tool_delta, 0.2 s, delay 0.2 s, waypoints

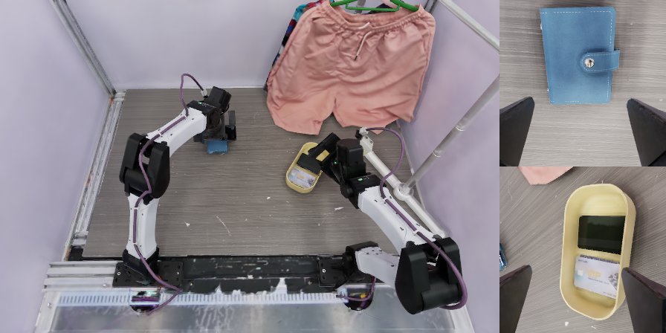R 217 825 497, -4 58 81, 74 56 -36, 90. L -133 885 622, -5 88 48, 100 2 7, 90. Camera 949, -1 87 50, 100 2 0

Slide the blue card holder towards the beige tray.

R500500500 L494502527499500500500
